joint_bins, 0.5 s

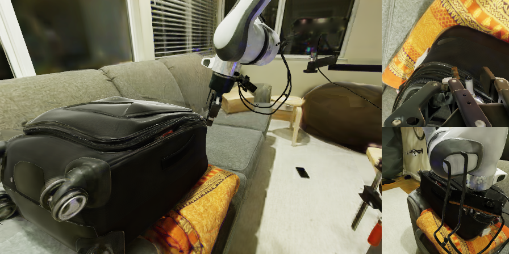R joints -25 33 9 -116 15 160 -55, 627 -167 325, 24 10 -96, -39 92 0, 34. Camera 379 419 587, 44 -80 -41, -88 -48 -2

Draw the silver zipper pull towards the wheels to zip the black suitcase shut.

126 128 130 128 129 128 126 1
